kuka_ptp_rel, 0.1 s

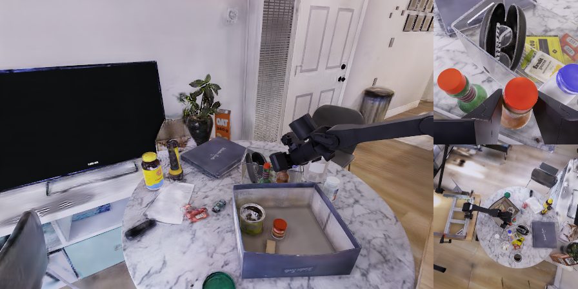R joints 1 108 80 -20 14 15, 503 -36 178, 65 -24 -72, -34 -94 0, 23. Camera 181 588 599, 66 -59 -46, -67 -74 -1

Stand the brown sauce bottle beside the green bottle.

PTP_REL {A1 -0.02, A2 -0.25, A3 0.04, A4 -0.30, A5 -0.01, A6 -0.01}
GRIP(0.0)
